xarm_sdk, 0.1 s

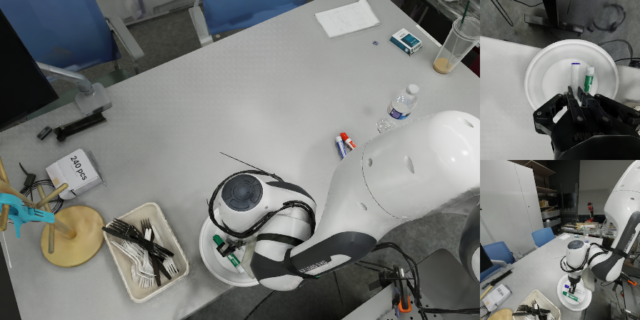R 475 151 34, 1 0 -100, -17 99 0, 18. Camera 277 276 934, 40 -24 -89, -53 -85 0
arm.set_servo_cartesian([475.4, 150.8, 34.2, -179.8, 0.4, -170.3])
arm.set_gripper_position(174)

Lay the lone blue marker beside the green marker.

arm.set_servo_cartesian([478.0, 157.4, 20.0, -180.2, 0.2, -172.2])
arm.set_gripper_position(0)
